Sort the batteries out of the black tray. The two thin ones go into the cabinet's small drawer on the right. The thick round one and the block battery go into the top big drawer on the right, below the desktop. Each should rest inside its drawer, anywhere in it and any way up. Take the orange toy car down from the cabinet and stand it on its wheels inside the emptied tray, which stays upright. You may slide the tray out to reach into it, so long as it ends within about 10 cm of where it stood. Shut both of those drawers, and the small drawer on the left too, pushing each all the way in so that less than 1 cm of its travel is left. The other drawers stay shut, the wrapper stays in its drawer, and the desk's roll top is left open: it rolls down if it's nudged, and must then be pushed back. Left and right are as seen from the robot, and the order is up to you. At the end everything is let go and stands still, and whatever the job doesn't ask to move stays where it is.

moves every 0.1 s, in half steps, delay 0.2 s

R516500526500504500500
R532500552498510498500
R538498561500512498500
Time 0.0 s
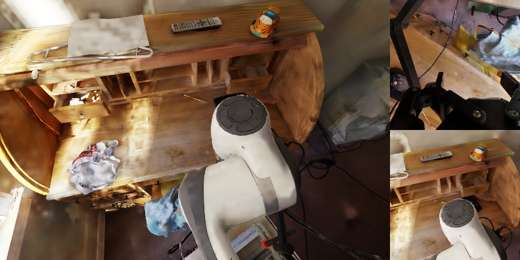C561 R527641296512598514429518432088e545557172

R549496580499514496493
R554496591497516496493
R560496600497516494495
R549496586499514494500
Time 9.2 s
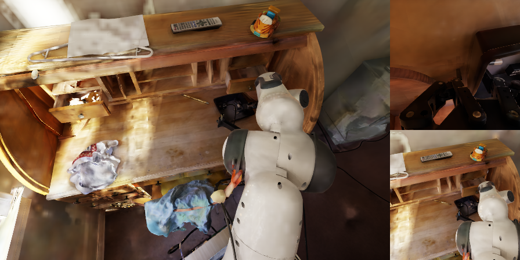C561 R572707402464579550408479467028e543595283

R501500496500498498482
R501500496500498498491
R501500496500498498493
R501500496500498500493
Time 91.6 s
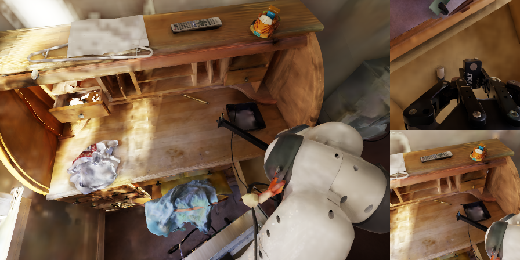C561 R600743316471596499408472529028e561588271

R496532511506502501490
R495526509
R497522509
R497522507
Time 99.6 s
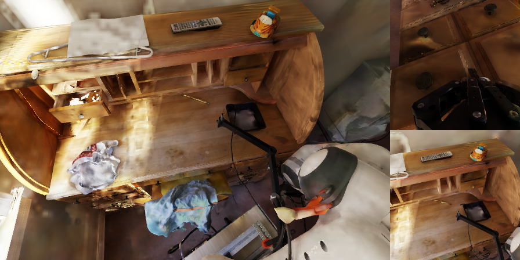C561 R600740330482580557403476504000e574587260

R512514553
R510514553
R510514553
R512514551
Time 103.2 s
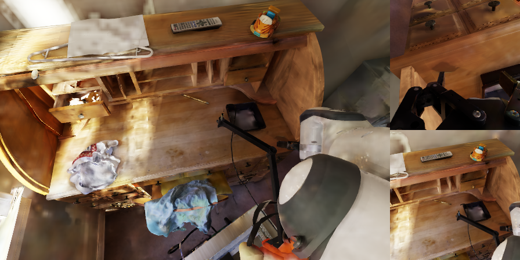C561 R602688339485587547402482503088e549558245

R445380535496516499500
R449382538496516499500
R454382543497516496500
R461382548497518496500
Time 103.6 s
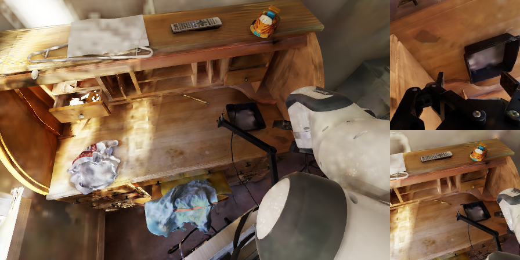C561 R592668350488587548402482509087e541553240

R463384552497518494500
R466386556497518494500
R466388558497518496500
R468390557497518496500
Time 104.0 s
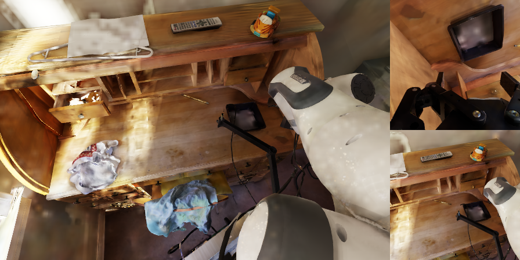C561 R584649363495587550403485517087e535550236

R468392555499520496500
R468392555499522494500
R466392558503524493500
R466392558505526491500
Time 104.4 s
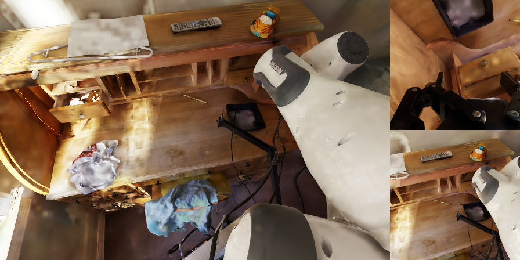C561 R577630376503584554404487526087e533550235

R469394559509528491500
R471398561510530488500
R474400567514534486500
R477402572518538483500
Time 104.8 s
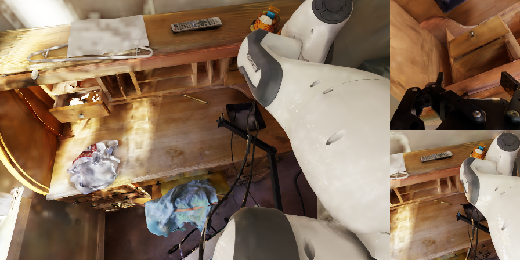C561 R568611388514579560408488537087e531550237

R479404576520540483500
R484404579522542483500
R498416569518538483500
R509428559514536484500
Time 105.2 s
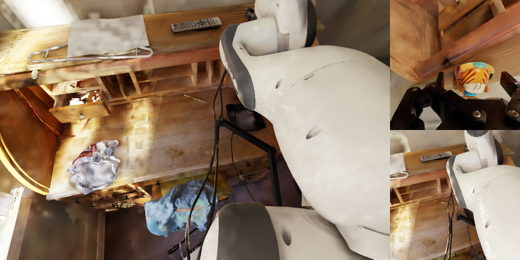C561 R558593400529569567414488550087e529551240

R526460537506526487500
R537484519500518490500
R547500503497514492500
R550506494495512493500
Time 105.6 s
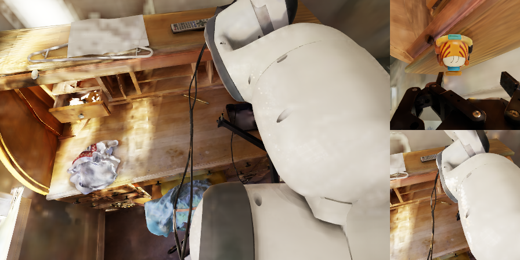C561 R553584408539561569419487558087e527553246

R547508489493510493500
R543508487493510493500
R533506489493506495500
R519504493495504497500
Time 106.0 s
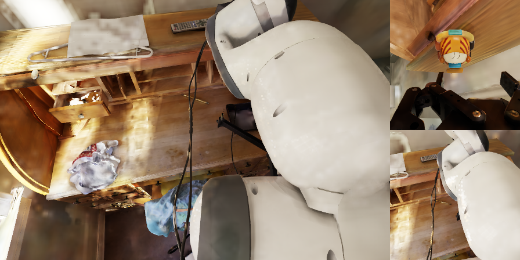C561 R556584409542561567421488560087e527554248

R508504497
hold
hold
hold
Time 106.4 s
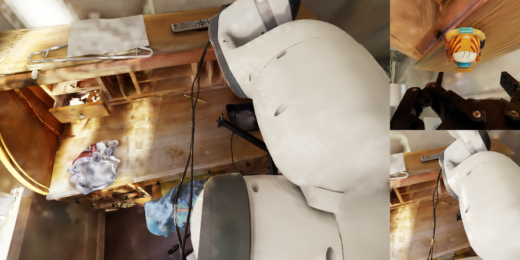C561 R559584408544562565422490562087e527554248

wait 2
R512518512502498500500
R522536525504496499500
R532550540506496499500
R536558549508494499500
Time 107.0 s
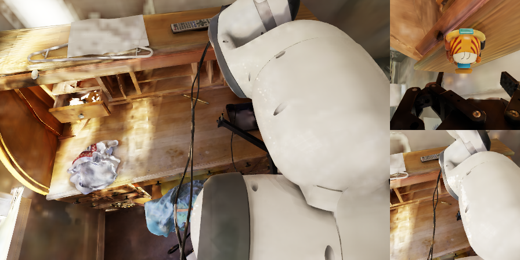C561 R560586408545562564423491563087e527555249

R526542540508496499500
R524532541506496501500
R520522539506498501500
R518514538507498503500
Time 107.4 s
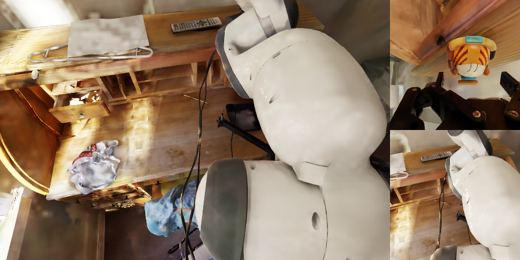C561 R564595413544561565421492561087e528558254

R518514536507498503500
R515514534507498503500
R515514532507498503500
R512512528507498503500
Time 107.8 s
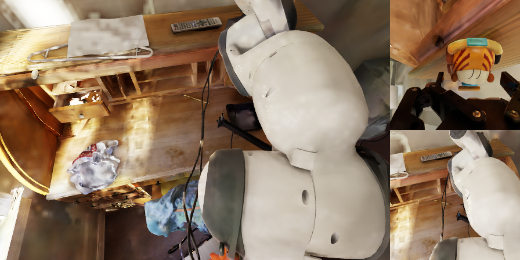C561 R567598417545561565422492562087e529561258

R512510526507496503500
R512508524505496505500
R512506523505498505500
R512506523505498505500
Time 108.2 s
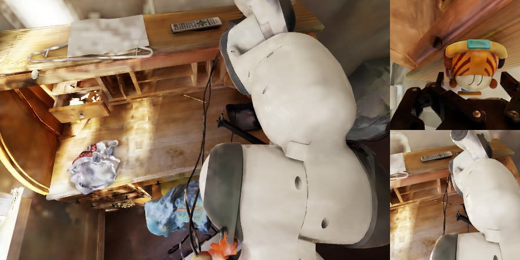C561 R568600420545560566422492562087e530563260

R507504517505496505500
R504502514505496505500
R502500510505496505500
R501498508505496505500
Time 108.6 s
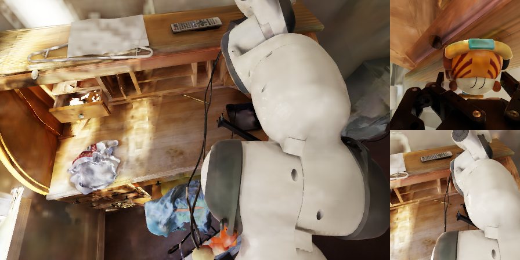C561 R569601421546560566422492562087e530564262

R501498508505496505500
R501498508505496505500
R501500506
R501502504
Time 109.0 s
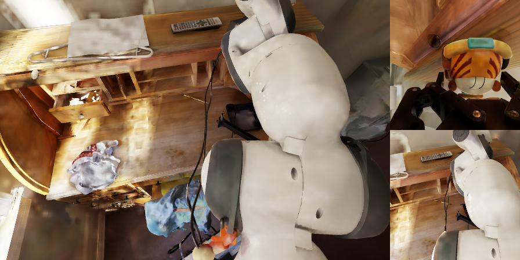C561 R570600422545560567422490561087e530564262

hold
R496502501
R496502499
hold
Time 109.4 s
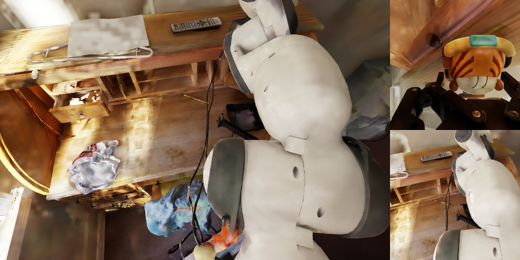C561 R570601423543559568421489560087e531565263

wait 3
R499498492
R496494486
R496494486
R496494486
R498496486498500500460
R498496486498500500460
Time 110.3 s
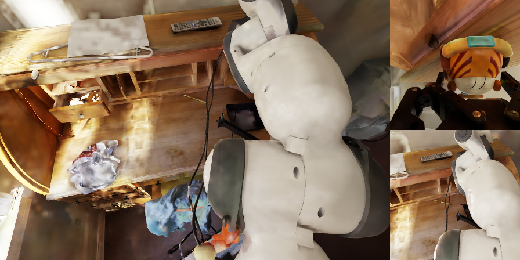C561 R570601423543559568421489560087e531565262

R498498486498500500460
R498500488498500500460
R498502490498500500460
R499502494498502500460
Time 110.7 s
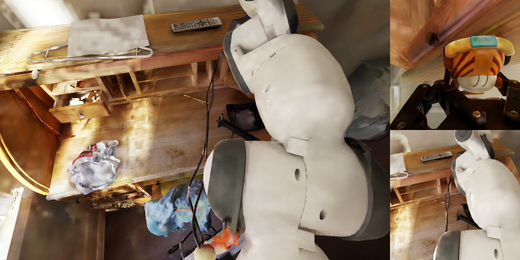C561 R569600422543559568421489560070e531564262

R499502496500502500460
hold
hold
hold
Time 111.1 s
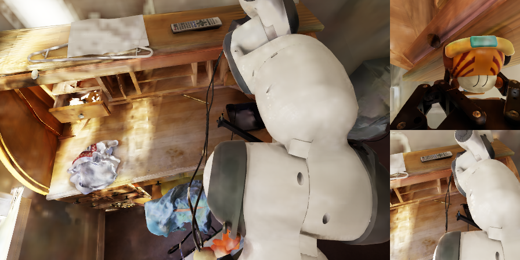C561 R569600421543560568421489560070e531563261

hold
R499482496
R497462490
R495448479492502501490
R493436469486502502490
R493442467480500503490
R494450473480498503490
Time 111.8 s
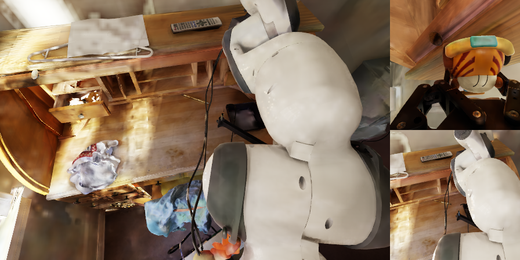C561 R569596418543562565422490561070e530562259

R495464483480498503490
R501478494486498500490
R502482500488498500490
R504482501490498502490
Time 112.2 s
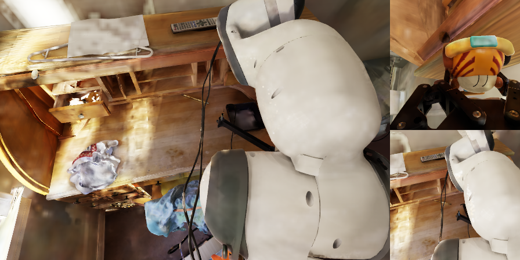C561 R567591412543569558422496563070e529560257

R502480500488498502490
R502478500488498502490
R503480506492498501490
R504482512
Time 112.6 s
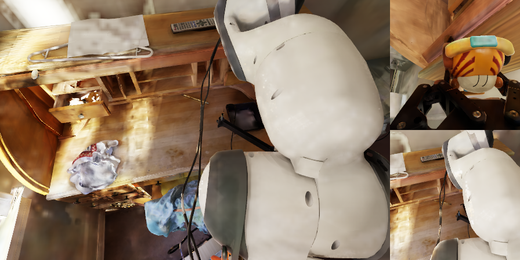C561 R567591409543573553422499563070e529560257

R505486517
R505490519
R505490519
R505490519
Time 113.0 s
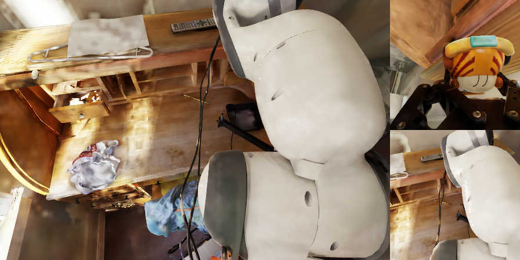C561 R567590409543574552422501563070e529560257

R505488519
R507486517
R504486512
R503488506
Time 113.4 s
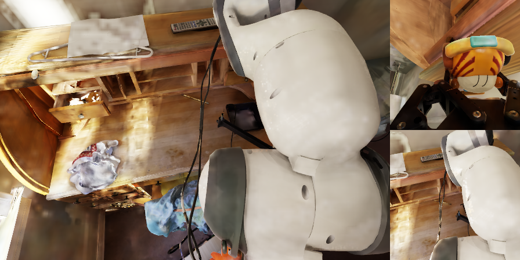C561 R567590410542575552422501562070e529561258

R500492502
R498496498
hold
R499502496
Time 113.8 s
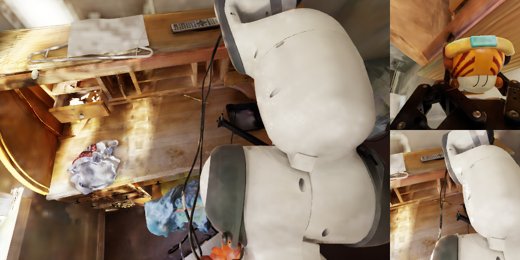C561 R567588411542574553422500562070e530562260

R499502496
R499502496
R499502496
R499502496
R499502496
R499502496
R499502496
R499502496
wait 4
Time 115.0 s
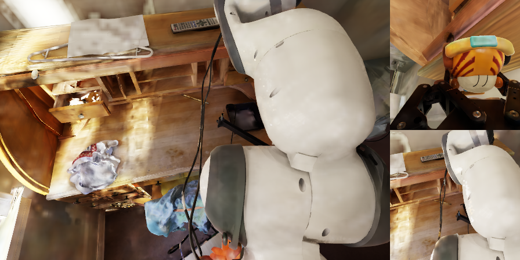C561 R567589411542574552422500562070e530562259

hold
R497494468497490496490
R495490438495478491490
R495490442497478490490
R494488424497474490490
R491492412494468489490
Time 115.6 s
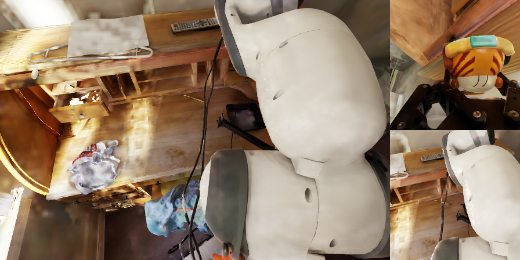C561 R567588407541574553418504557070e529559254

R489496417494468489490
R488504409494466489490
R487510403496462488490
R487512413497466492490
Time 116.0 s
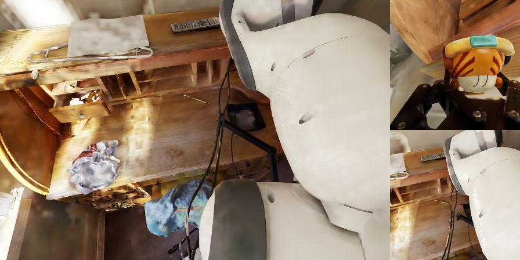C561 R567586396538574556412511545070e529552242

R489526413497464494490
R491538414498462498490
R494542424500464500490
R500556435501466504490
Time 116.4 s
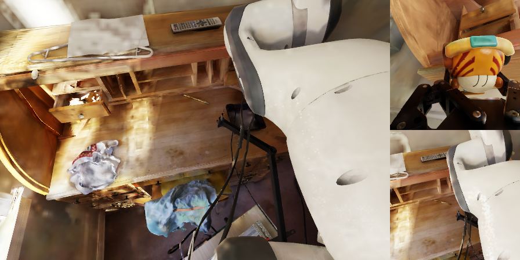C561 R564589384529575559405514528070e528547229

R499566443503468508490
R499574452503470510490
R499582466504472514490
R496584476504476516490
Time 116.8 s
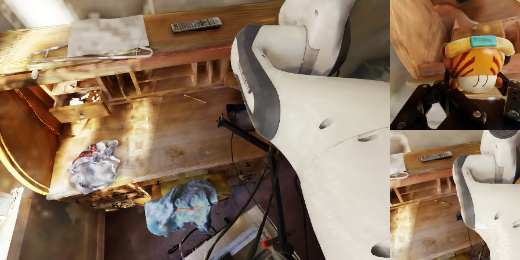C561 R564600374515577562401510512070e528546220

R498584486505478517490
R499554496505484509490
R503554506505486509490
R504560514507484509490
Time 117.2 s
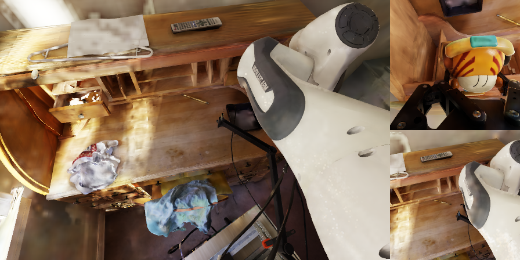C561 R564614369500578562400500501070e529546219

R505576517506482511490
R511560521505488505490
R512564524505488503490
R508568527505484503490
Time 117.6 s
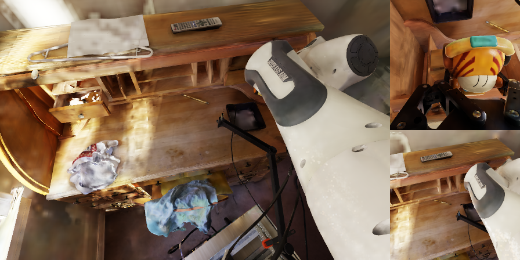C561 R563625367489577562401492493070e530546221

R506578527505480505490
R510560525503486504490
R511564531502484502490
R510564537504480501490
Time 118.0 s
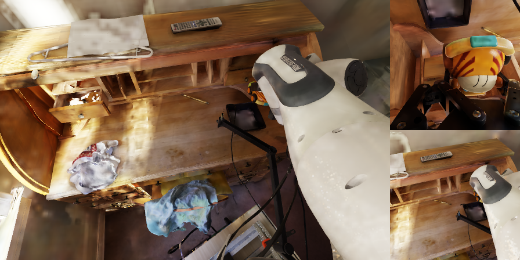C561 R563636367481576562402488485070e531547227

R509574543504476501490
R515556542504482499490
R517562548503480495490
R518566552505478495490
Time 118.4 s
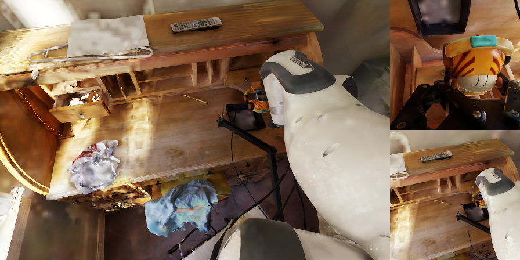C561 R562647368473575560404485476070e531549235

R516576554507474495490
R520560550505480495490
R520566554507478491490
R515570558507476491490
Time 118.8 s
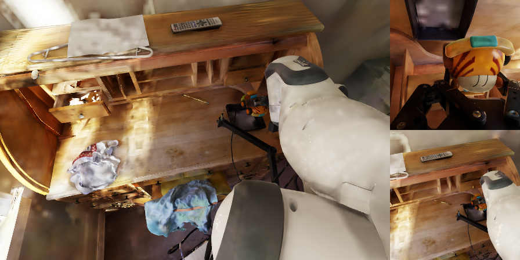C561 R562658370467574558407487465070e532553244

R512580563509472491490
R512562555507480491490
R515568556507478491490
R512564555507478491490
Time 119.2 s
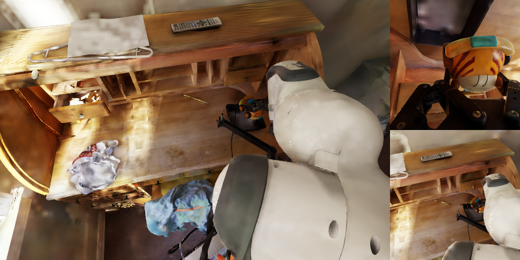C561 R562668374463574556412491454070e533558252

R512562555507478493490
R514558552507480493490
R513548549507484495490
R513540545505486495490
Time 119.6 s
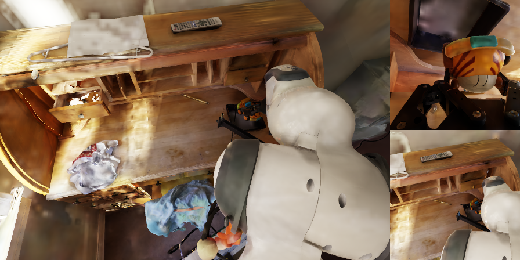C561 R562677377460575553417495445070e534563260

R510532541506488497490
R510526539506490497490
R509524535506492497490
R509522535506492497490
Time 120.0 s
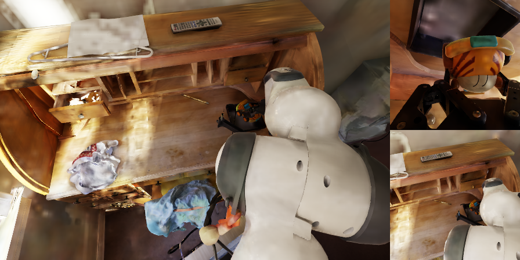C561 R562682380459575551420497440070e535567264

R509522533504492499490
R509522533504492499490
R511520531504494499490
R510514529
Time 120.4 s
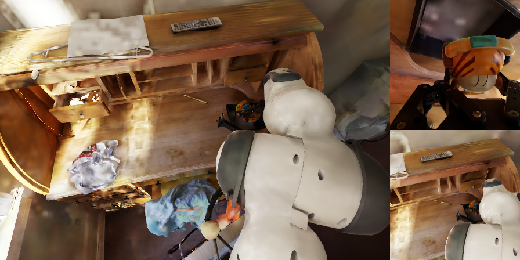C561 R562685381458575551422498437070e536569267

R510510527
R508504525
R508502523
R508502523
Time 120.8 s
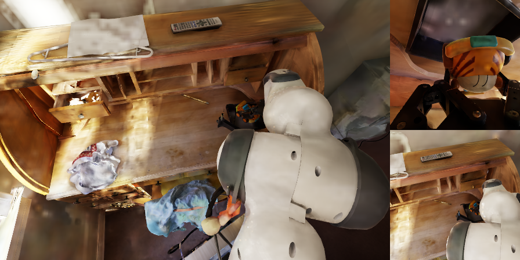C561 R562686382457575550423499436070e536571268

R507504519
R506506513
R503506508
R501502504
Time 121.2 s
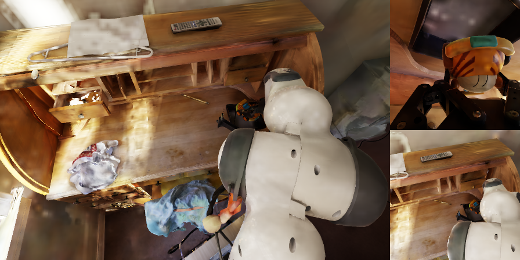C561 R563686384457574551423499436070e537572269

hold
R498496498
R498496498
R499498496
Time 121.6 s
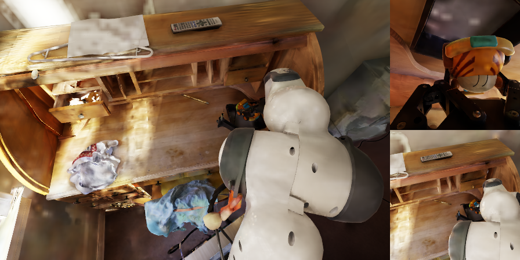C561 R563687385457574551423500436070e537573270

R499498496
R499498496
R499498496
R499498496
R499498496
R499498496
R499498496
R499498496
R499498496
R499498496
R499498496
R499498496
R500520502
R501544508
R502568510
R502590512
R506596513
R509594517
